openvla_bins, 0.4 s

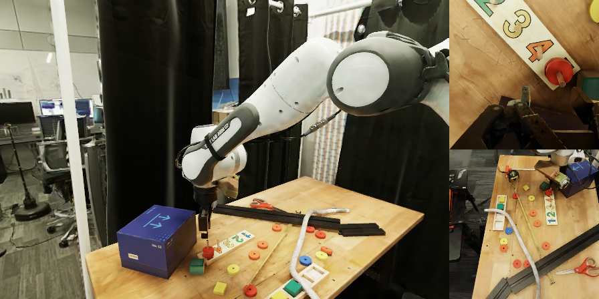R -58 263 802, 1 97 26, -7 26 -96, 46. Camera 537, -2 -97 -24

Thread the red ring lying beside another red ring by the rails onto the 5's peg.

216 128 150 129 187 142 142
